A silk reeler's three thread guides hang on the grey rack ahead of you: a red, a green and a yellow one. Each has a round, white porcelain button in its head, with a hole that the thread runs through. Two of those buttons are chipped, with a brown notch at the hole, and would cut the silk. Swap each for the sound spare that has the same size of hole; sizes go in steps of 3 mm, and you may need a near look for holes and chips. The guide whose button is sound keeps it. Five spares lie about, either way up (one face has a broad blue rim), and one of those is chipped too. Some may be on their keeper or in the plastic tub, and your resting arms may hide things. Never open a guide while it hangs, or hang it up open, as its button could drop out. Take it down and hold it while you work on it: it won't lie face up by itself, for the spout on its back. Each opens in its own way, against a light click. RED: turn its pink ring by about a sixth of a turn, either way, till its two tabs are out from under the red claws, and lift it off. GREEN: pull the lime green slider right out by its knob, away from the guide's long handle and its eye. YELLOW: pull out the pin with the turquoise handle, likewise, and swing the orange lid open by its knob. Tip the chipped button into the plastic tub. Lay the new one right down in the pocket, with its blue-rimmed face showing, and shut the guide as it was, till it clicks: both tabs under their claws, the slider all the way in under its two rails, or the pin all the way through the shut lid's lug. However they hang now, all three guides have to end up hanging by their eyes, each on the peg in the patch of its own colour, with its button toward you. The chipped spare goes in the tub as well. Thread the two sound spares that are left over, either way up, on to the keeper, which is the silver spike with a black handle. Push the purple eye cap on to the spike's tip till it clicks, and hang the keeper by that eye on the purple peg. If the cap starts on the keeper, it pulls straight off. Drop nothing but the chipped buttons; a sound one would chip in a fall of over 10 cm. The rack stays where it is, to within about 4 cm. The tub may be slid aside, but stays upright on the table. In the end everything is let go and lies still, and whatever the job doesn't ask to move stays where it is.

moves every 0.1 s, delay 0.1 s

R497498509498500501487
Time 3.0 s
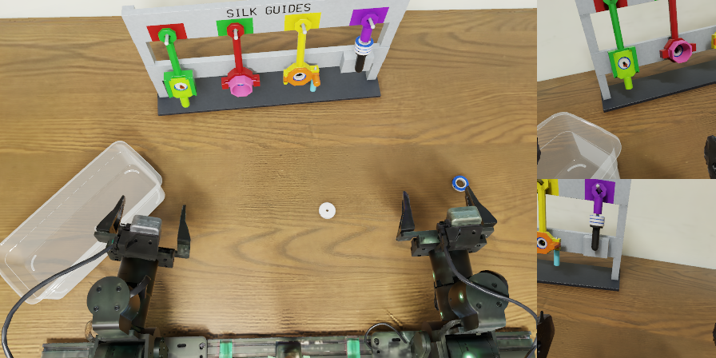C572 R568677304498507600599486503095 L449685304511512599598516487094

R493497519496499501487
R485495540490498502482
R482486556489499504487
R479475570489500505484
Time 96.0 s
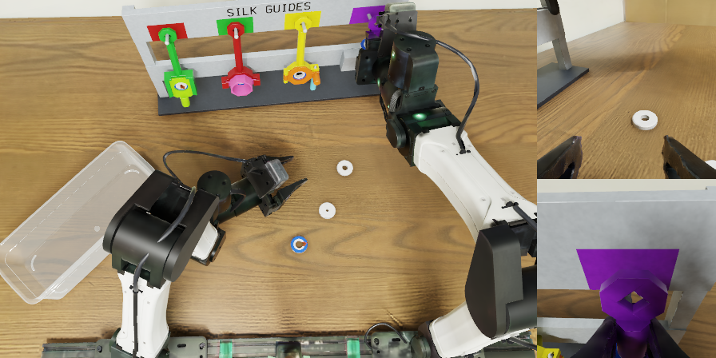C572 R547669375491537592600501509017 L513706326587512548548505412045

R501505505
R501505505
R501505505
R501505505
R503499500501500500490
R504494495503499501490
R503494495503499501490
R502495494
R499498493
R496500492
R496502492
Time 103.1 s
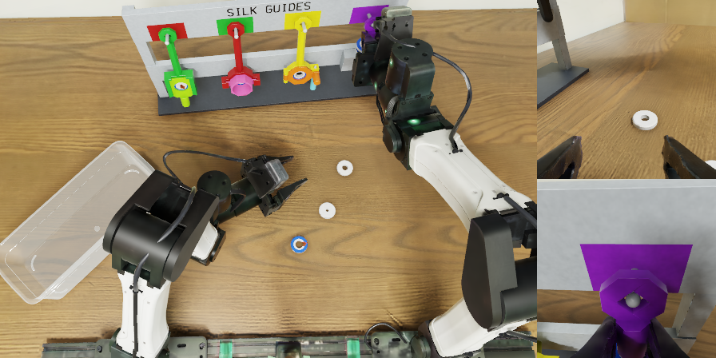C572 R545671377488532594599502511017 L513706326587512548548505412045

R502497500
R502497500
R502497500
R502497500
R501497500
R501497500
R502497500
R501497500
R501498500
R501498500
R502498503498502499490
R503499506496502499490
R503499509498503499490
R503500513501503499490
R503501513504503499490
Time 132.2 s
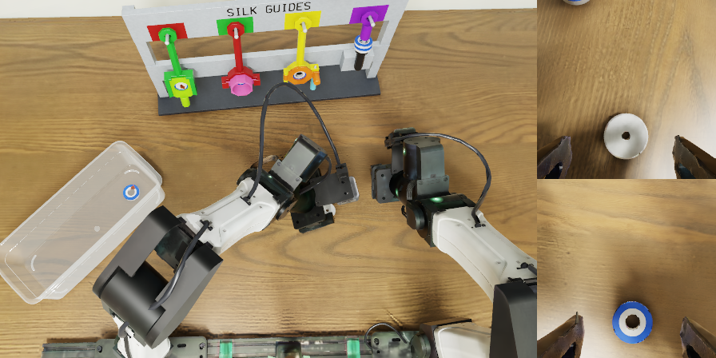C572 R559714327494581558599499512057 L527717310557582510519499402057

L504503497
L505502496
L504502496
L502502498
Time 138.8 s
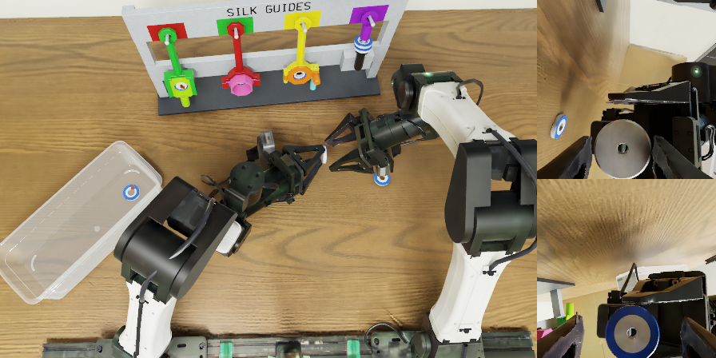C572 R528703331419555483503475403057 L524702331582515556500403526033

R500498501
R500498501
R500498501
R500498501
R500498501
R500498501
R500498501
R500498501
R500498501
R500498501
R500498501
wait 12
R500498501501500500460
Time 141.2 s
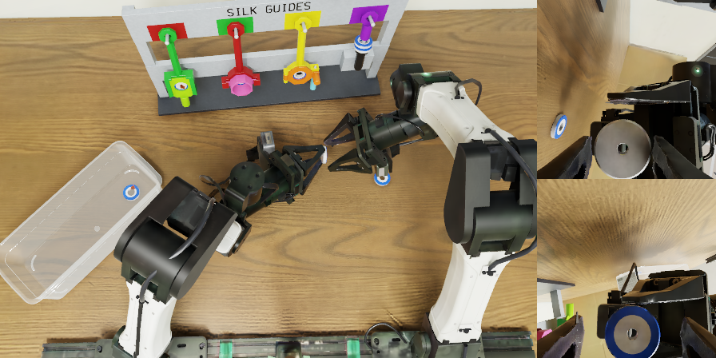C572 R528703331418555483502474403057 L524702331582515556500403526033

R500498501501500500460
R500499501501500500463
R499498500501499501481
R499498500
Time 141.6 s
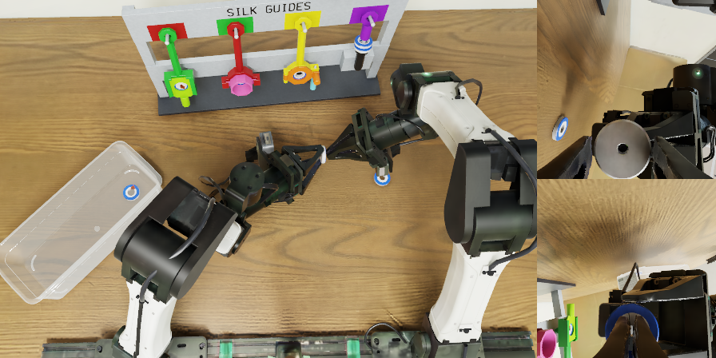C572 R528703331419556484502475403001 L524702332581516557501403526033

hold
hold
hold
L501498500500501500526
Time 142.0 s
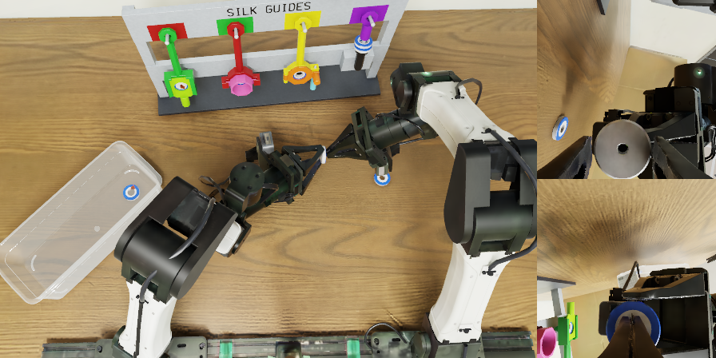C572 R528703331418555484502475403000 L524702332581515556501403526033

L501499500500501500526
L500498501500501500521
L500498501
L500498502
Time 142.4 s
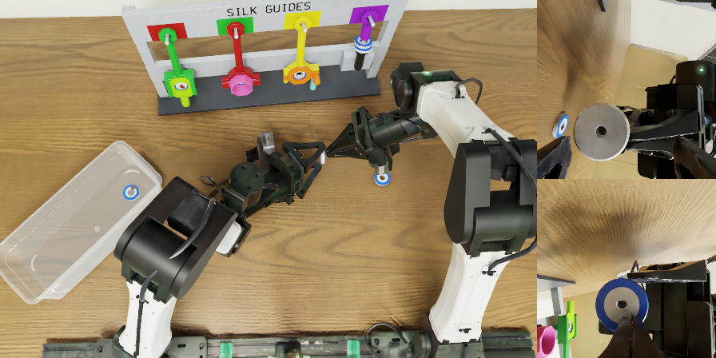C572 R528703331418555484503476403000 L524702331582516555501403526057

L499498502
L488496500
L478496498501499500500
L460489501505496511500
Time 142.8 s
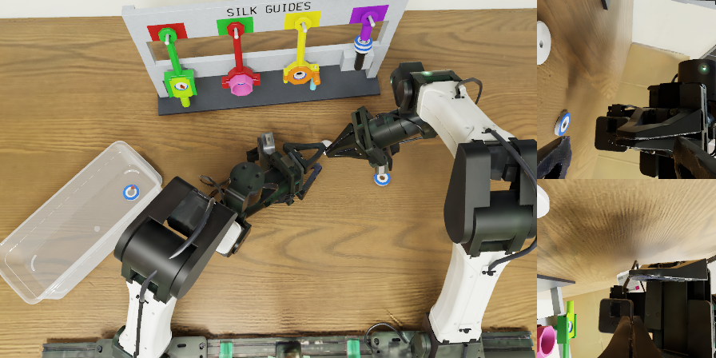C572 R528703331418555484503476403000 L523703330582517555501404527057

L447480506510494522500
R501502499503497498500 L451463520520492536492
R502503499507493495500 L460456532528493546493
R505506499517484490500 L467453543533493553492
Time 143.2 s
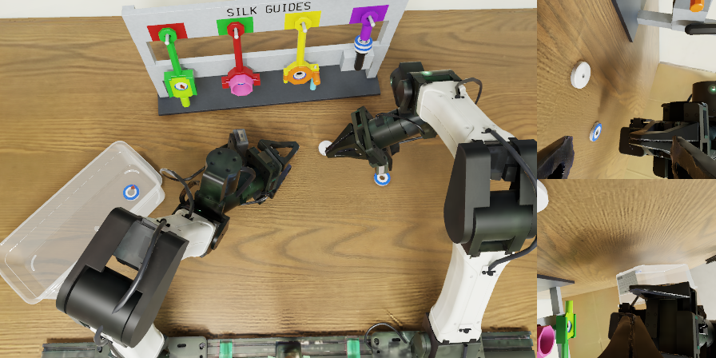C572 R527702331419556483505478403000 L509700332570542558531409528051

R508509500525476485500 L465449552537491557500
R512512501534468480500 L461452552536489560494
R514513501539463477500 L458455550533488562500
R517512502543460475500 L458458546530487561500
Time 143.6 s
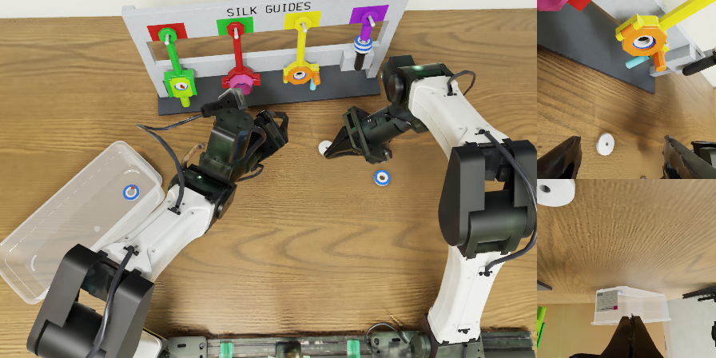C572 R528705330433572480530502405000 L500687347539553576576435507044

R519511504545459475500 L458461543527487558500
R522514499542459473500 L462475534520487551500
R524518496540459471500 L465485526514487545500
R524519496539460470500 L473490518510490535500
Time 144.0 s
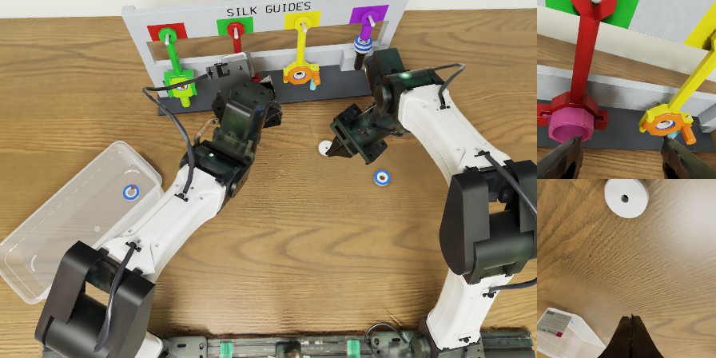C572 R529706333455589499568533435000 L491677358507543590597477503044

R525518497539460470500 L480489514508492526500
R526516497539461469500 L487492509505494517500
R526516497538461468500 L492495506503496510500
R525515496536464469500 L496497504502497506500
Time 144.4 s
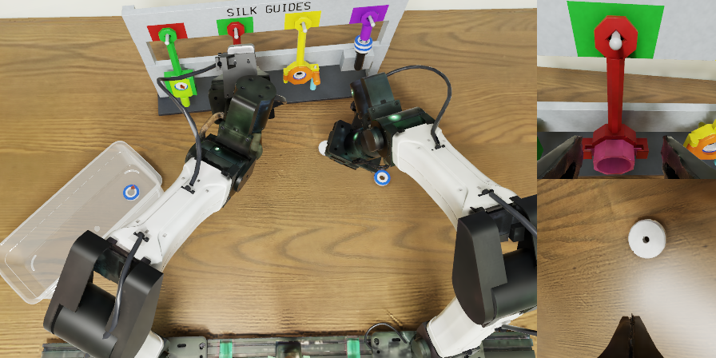C572 R532709334471591529593534486000 L487675361495538592600496507044

R524515496534466470500 L498497503502497504500
R523521494527472473500 L498498503502497503500
R520527493521477476500 L499498503502498502500
R517532492511485482500 L498499502
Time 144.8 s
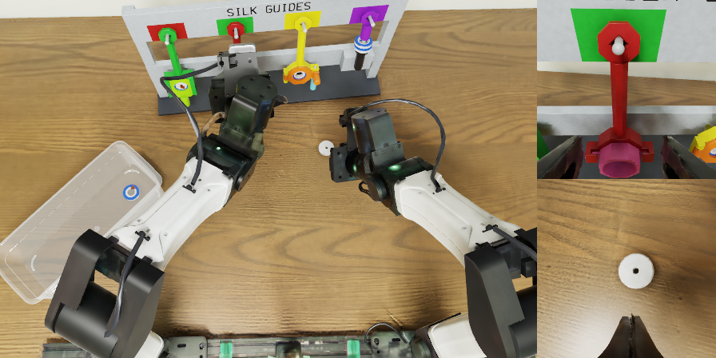C572 R535712335477581554596511525000 L486674362493537593600499508044

R514534491504492487500
R511532492500497491500
R511533490497500493500
R511527490496502494500
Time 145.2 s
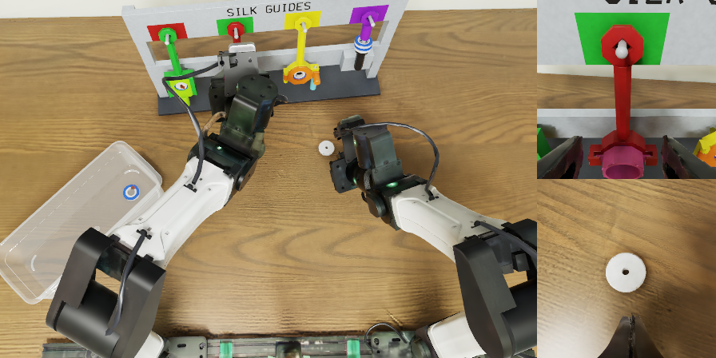C572 R536718335478579557594502534000 L486674362492537593600500509044

R510520491497502495500
R509517492497502496500
R509516492497502496500
R509516492497502496500
R509516492497502496500
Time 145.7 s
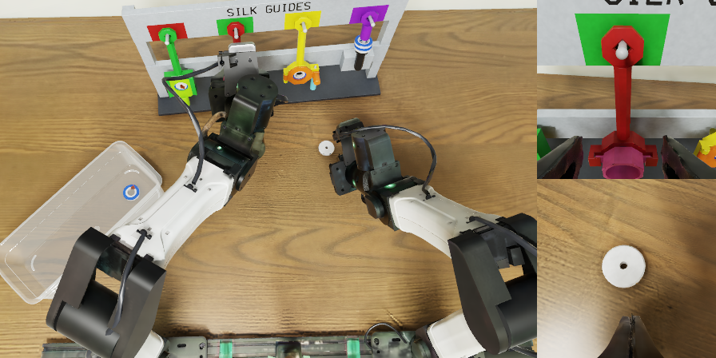C572 R536719335479579557594501534000 L486674362492536593600500509044

R508514493497502497500
R506508496499502498500
R503503499
R502501500
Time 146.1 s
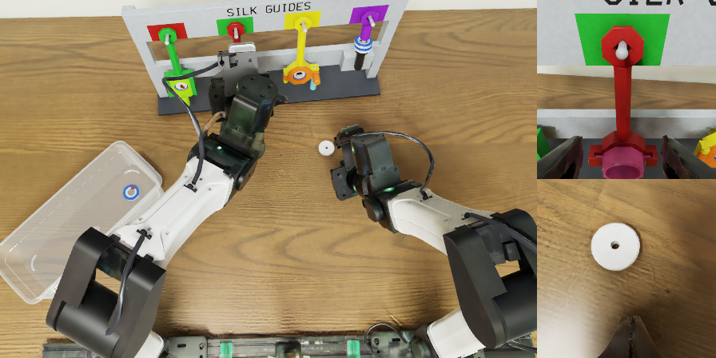C572 R538723333482581556595499532000 L486674362492536593600500509044

hold
hold
hold
R496495505499500500533
R493489510499499500533
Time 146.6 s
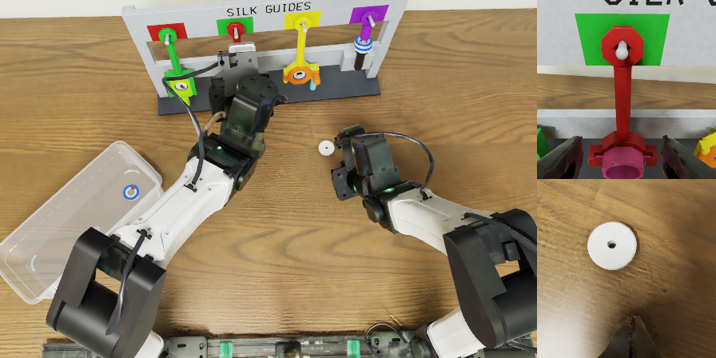C572 R538723333482581555595499532013 L486674362492536593600500509044

R485474524500498501540
R476457540504497502526
R474465541505497503514
R478482534504498503500
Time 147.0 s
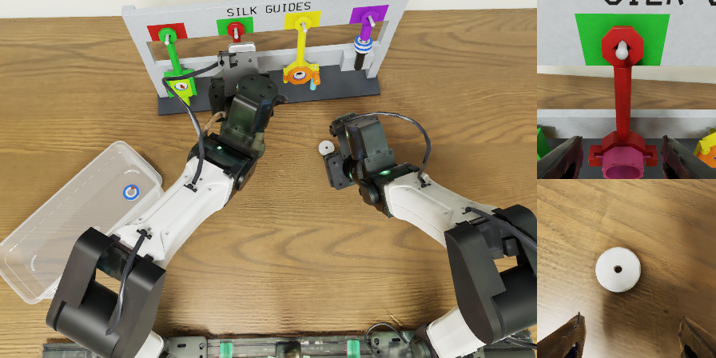C572 R534715341481582555594499533057 L486674362492536593600500509044

R487501518
R492507509
R492499507
R492493508503499502500
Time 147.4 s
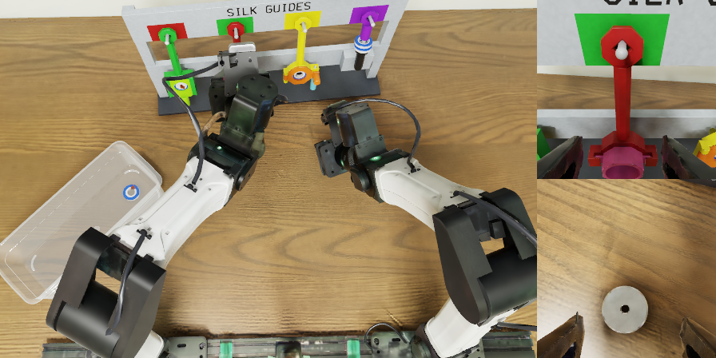C572 R532719343482583553594499534057 L486674362492536593600499509044

R493492507503499502500
R494492506
R495493505
R495494505
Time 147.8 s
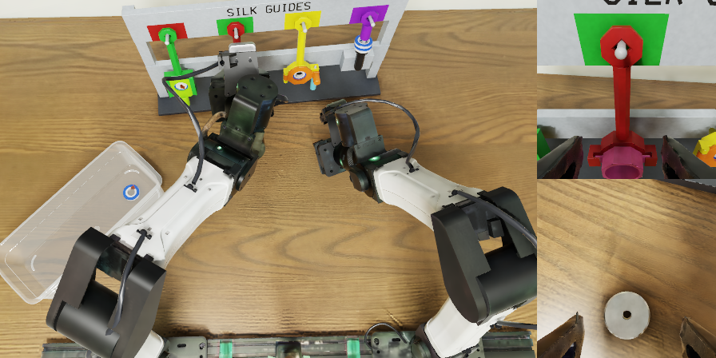C572 R532719343481582554594499534057 L486674362492536593600499509044

R495494505
R496494505
R496494505
R498495504
R499497503
hold
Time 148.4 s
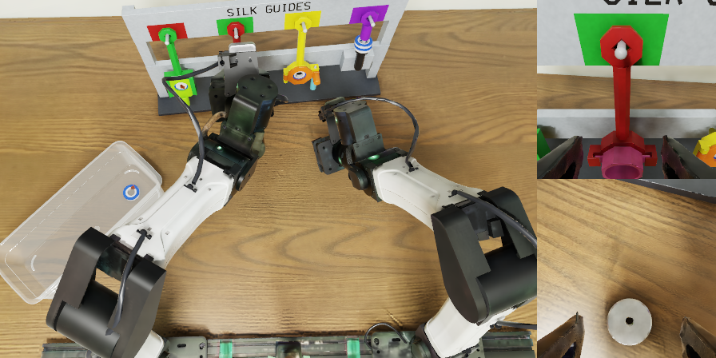C572 R531717345481581555594499535057 L486674362492536593600499509044

hold
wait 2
R500504500
R499509500
R499515499
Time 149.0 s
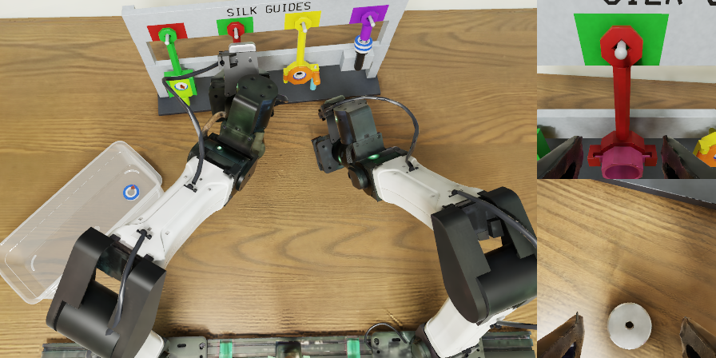C572 R530717346480580557594499535057 L486674362492536593600499509044

R500520496
R501520494
R502520492497500499500
R502517490497500499500
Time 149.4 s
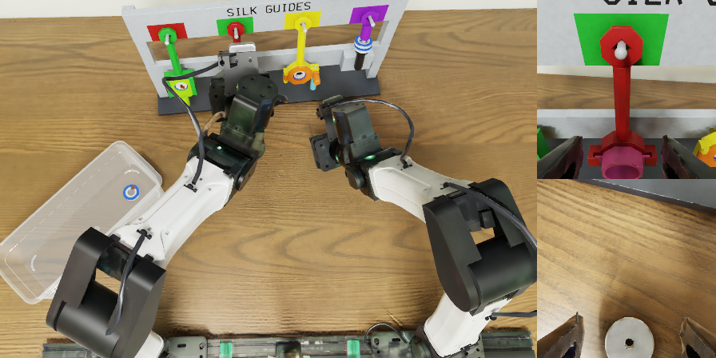C572 R530720348479579558594499534057 L486674362492536593600499509044

R503515489496500499500
R503514487496500498500
R504514487496500498500
R504514487496500498500
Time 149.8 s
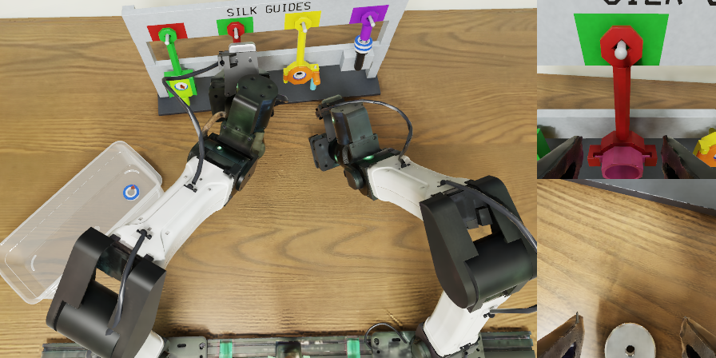C572 R529720348479578558594499534057 L486674362492536593600499509044

R505514488496500498500
R504511490496500499500
R502507494
R501503496
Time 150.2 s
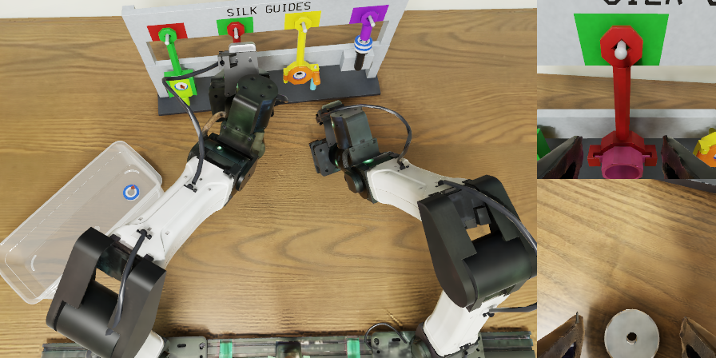C572 R530723346480580556594499535057 L486674362492536593600499509044

R501502497
R501501498
hold
hold
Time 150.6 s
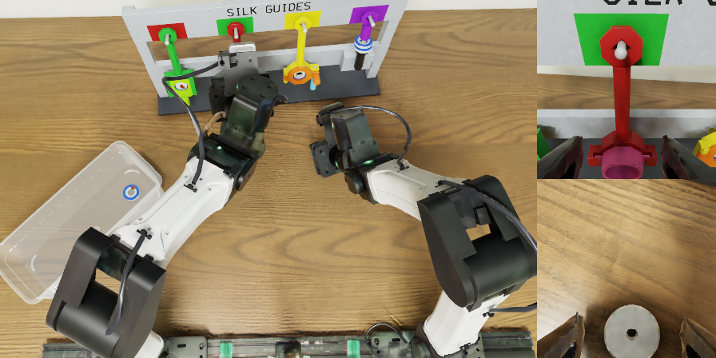C572 R530723345480581556594499534057 L486674362492536593600499509044

hold
R502500500
R503500501
R503500501
R503500501
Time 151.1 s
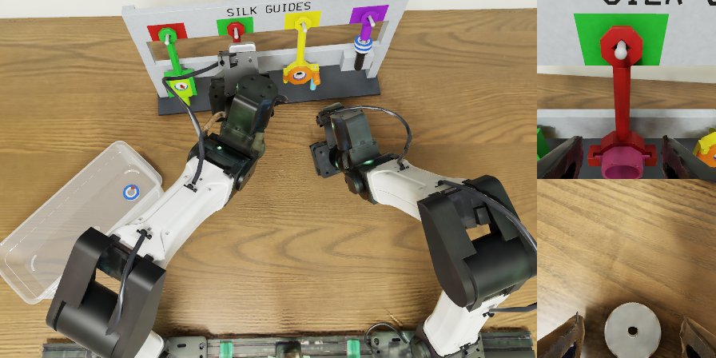C572 R530724345480581555594500535057 L486674362492536593600499509044

R502500501
hold
hold
hold
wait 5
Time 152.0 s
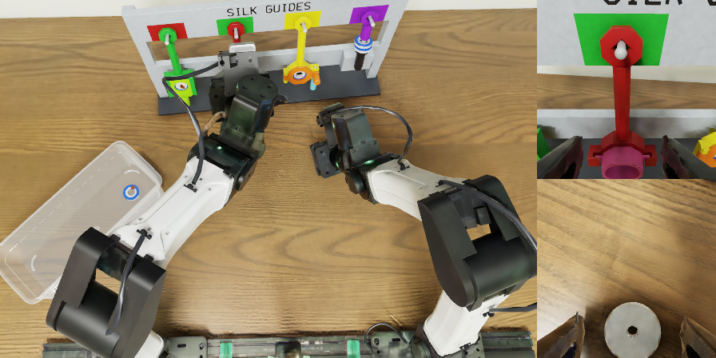C572 R530724345480581555594500535057 L486674362492536593600499509044

hold
hold
R500500500500500500460 L501503497495498496500
R500500500500500500460 L501506494490497492500
R500490500500500500464 L503507488481494481505
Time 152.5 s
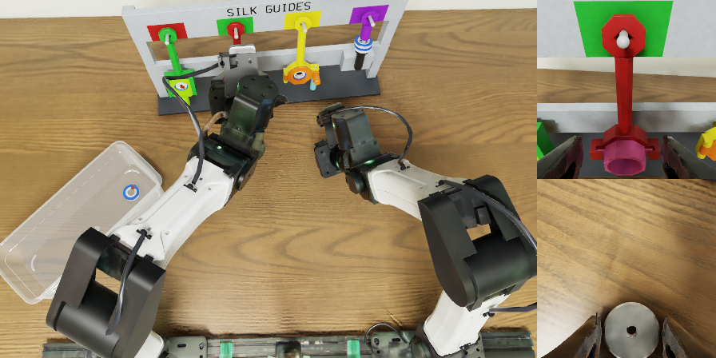C572 R530724345480581555594500535033 L485678360491544589599501510044

R500479500500501500468 L505504486476490471505
R491465492500505513468 L508504482470486461506
R481451488502510526468 L511507481466483455500
R469450479502516543490 L511514480462481452500
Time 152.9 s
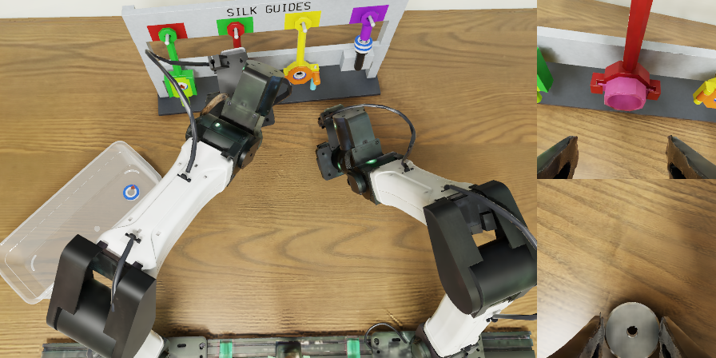C572 R530719341476581553594507532033 L486682351497575566596483524050

R461456472500520554490 L514518478459481451500
R459467463495521560490 L518519474457481451505
R458474457490520563490 L520517472456482452505
R459476457488519561490 L521515470455483452505
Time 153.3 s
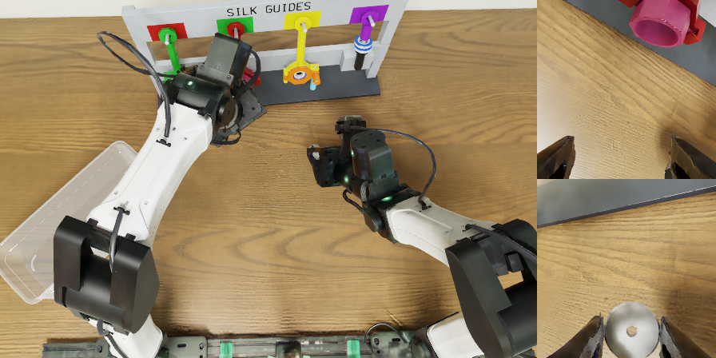C572 R520708333449554567581556517033 L486690342524593527575465556055

R463478460486518558490 L521512470454483452500
R472483469486516549490 L520510470454484452500
R481494476485515540490 L520506471454484453500
R491500486486513528490 L518504471456485455500
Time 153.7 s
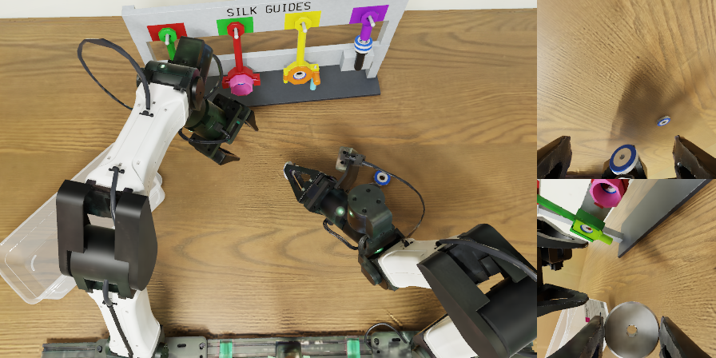C572 R508700321434525571541591506032 L489697333561579492548472583057

R495500492490511520490 L516505471457485457500
R498497498494509513490 L521505475464487464500
R499498500496506508490 L525503480472489470500
R500498501498504504490 L525498487482492479500
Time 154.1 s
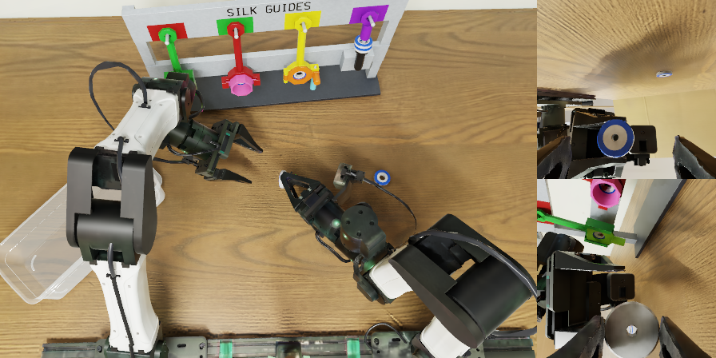C572 R507701319436521574528596496032 L493702324583550476532493595057

R499497501499503503490 L522497493489494487500
R498497500500502502490 L516495495492496492500
R498497500 L508495494491497495500
R498497500 L503494496493497497500
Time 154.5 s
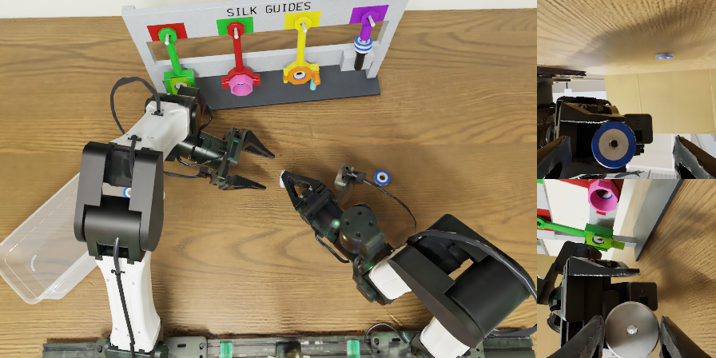C572 R507701319438521575525597494032 L499703323590538477527496596057

R499498500 L501495497495498497500
R499498500 L501495497495498498500
R499498500 L501495497496498497500
L501496497496499498500
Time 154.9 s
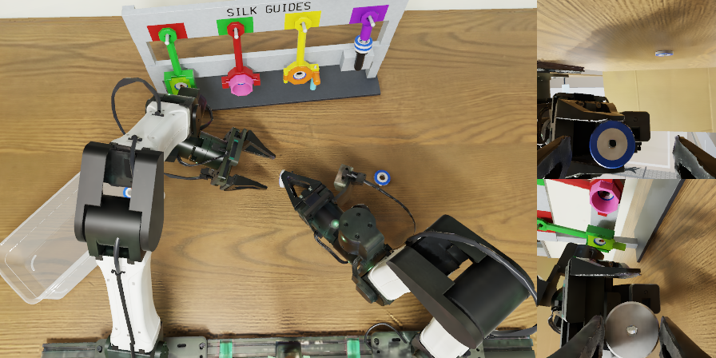C572 R507701319438521576525597494032 L499702322590536477526498597057

L500496499
L500497500
L500499502
hold
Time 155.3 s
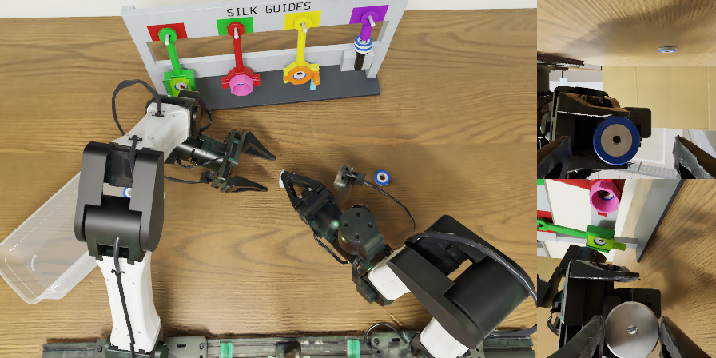C572 R507701319438521576525597494032 L500702322591534476525501597057

hold
hold
hold
hold
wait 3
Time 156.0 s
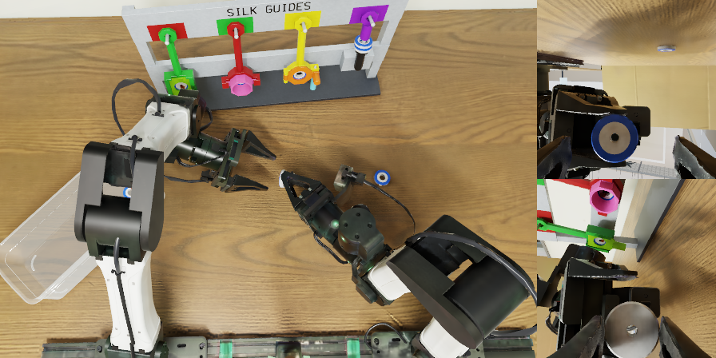C572 R507701319438521576525597494032 L500701322591534476525500597057

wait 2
L503501497
L507500496
L511499493
L514498487
L513495486496499500500
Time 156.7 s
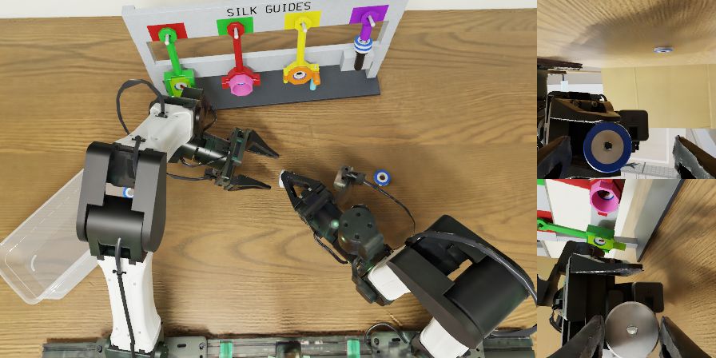C572 R507701319438521576525597494032 L502703322591535476526498597057

L510491488497499500500
L506490491497499500500
L503491493497499500500
L502492495
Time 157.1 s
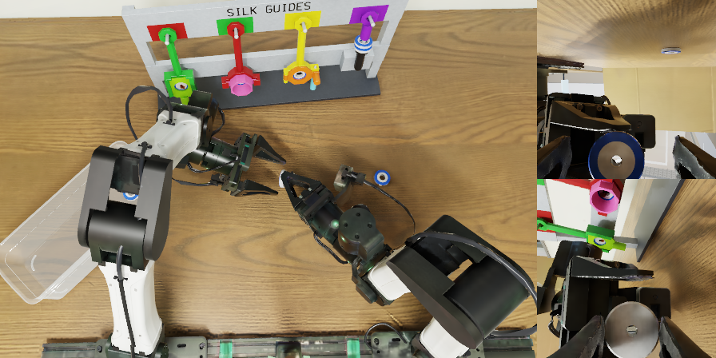C572 R507701319438521576525597494032 L505703320591535476526500597057

L501492495
L502492495
L502492495
L502493496
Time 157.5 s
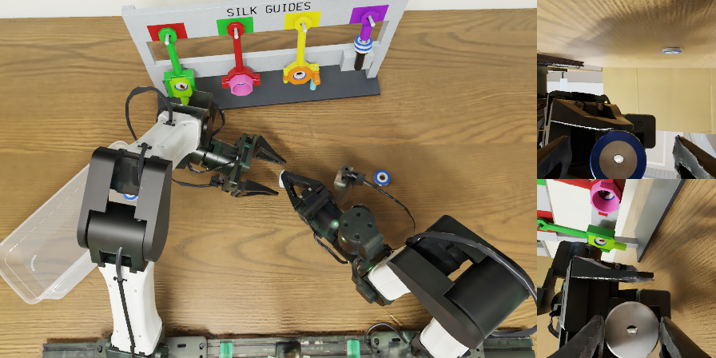C572 R507700319438520576525597494032 L505702319591535476525501597057

L501496498
hold
hold
hold
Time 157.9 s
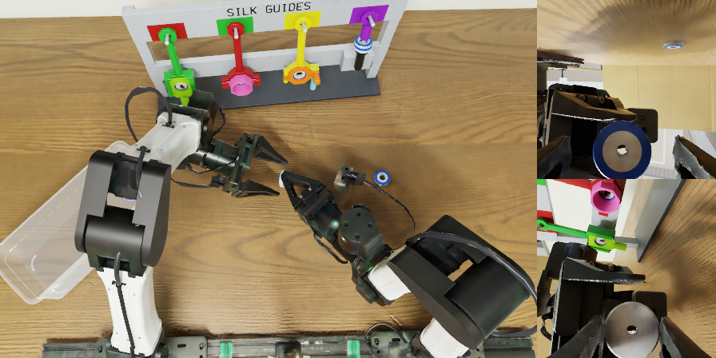C572 R507700319438520576525597494033 L505701319591534476525501597057

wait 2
L500500500501500500460
L500500500501500500460
L500500499500500500463
L500500499500500500468
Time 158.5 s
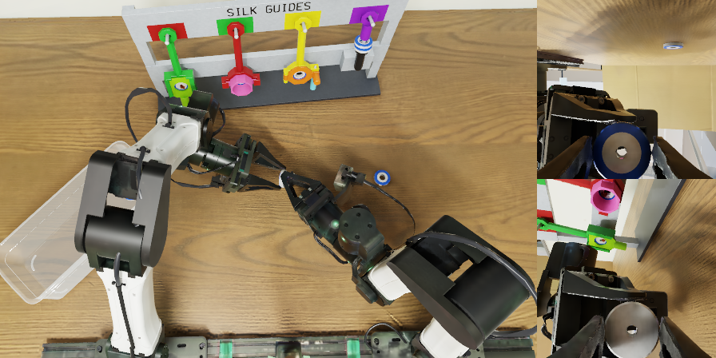C572 R507700319438520576525597494033 L505701319591534476525501597033

L500500499500500500468
L500500499500500500468
hold
hold
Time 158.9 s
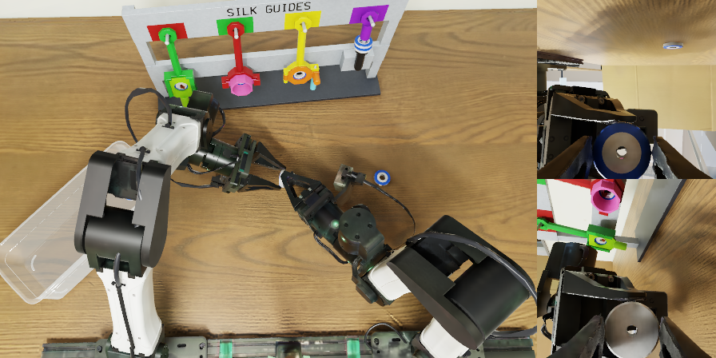C572 R507700319438520576525597494033 L505701319591534477525500597033

hold
hold
R500500501499500501526
R500500501499500501526
R500500500500500501521
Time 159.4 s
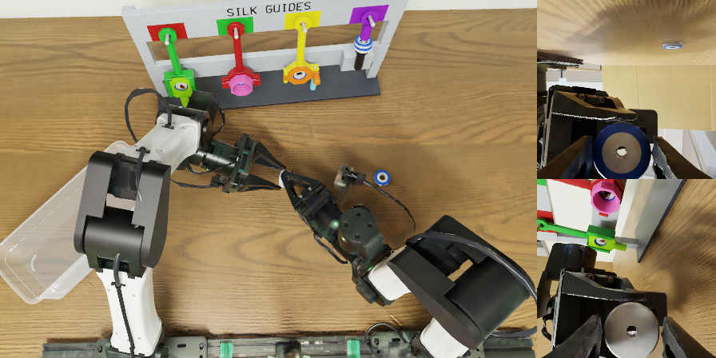C572 R507700319438520576525597494057 L505701319591534476525500597033

hold
hold
R500503500
R508501496
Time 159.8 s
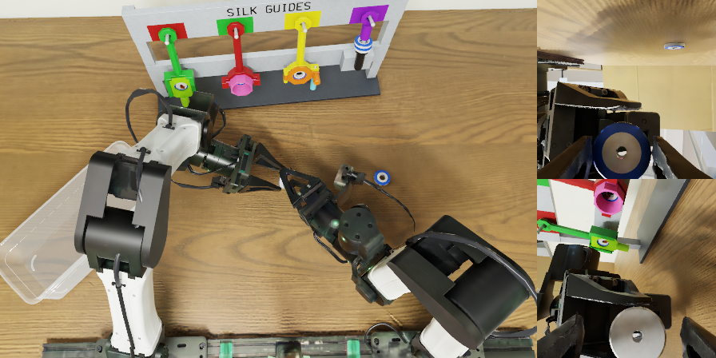C572 R507700319438519576524597495057 L505701319591534476525501597033

R515499493
R524497486
R531496482499501499500
R526498483 L501497503504503500490
R519503486498500498500 L503494504509506501490
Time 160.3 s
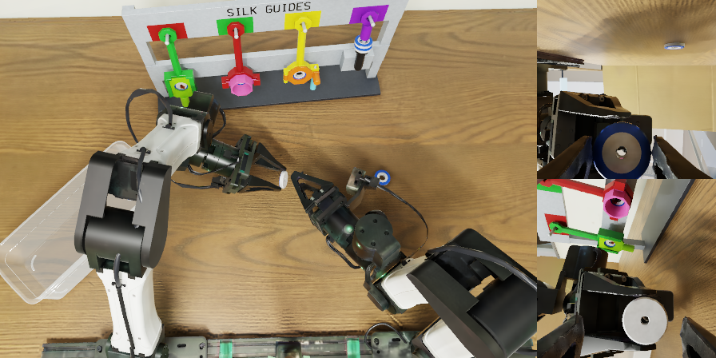C572 R514696315438517577522597496057 L505701318591534476526501597033

R513507491498500497500 L508487510522514502490
R509509493497500497500 L511485513532522503490
R507509495497500497500 L515488515543529504490
R507509496498501497500 L514497517549534505490
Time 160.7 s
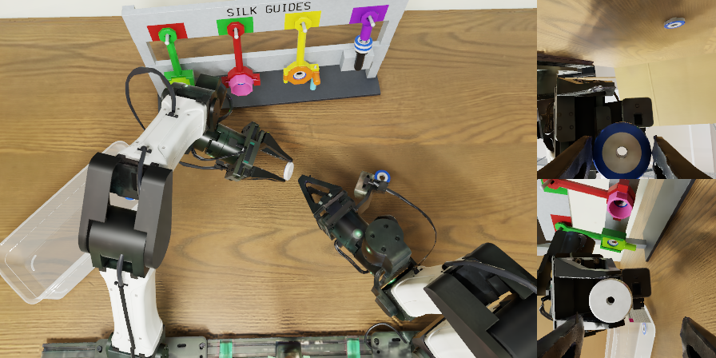C572 R515695314437517576522597496057 L508691321587540471538482591033

R508509496498501497500 L513507517551536507490
R508509496498501497500 L512514518552537508490
R506507498 L511521518551537509490
R503504499 L510525518550537510490
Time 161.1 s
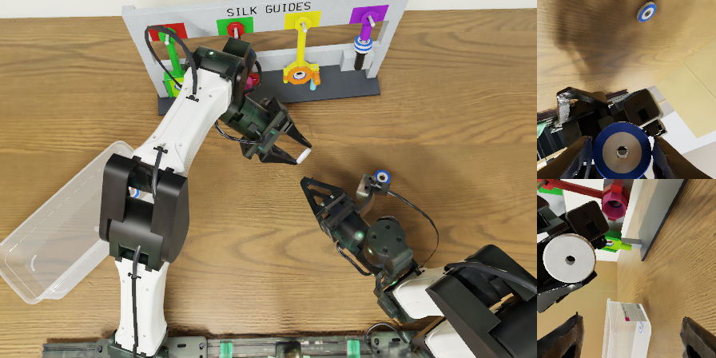C572 R517697313438519576523597494057 L515686326573561470567441545033

R501502499 L510529519550536510490
R501502499 L509531522550536511490
L509533522550535511490
L508533523550535512490
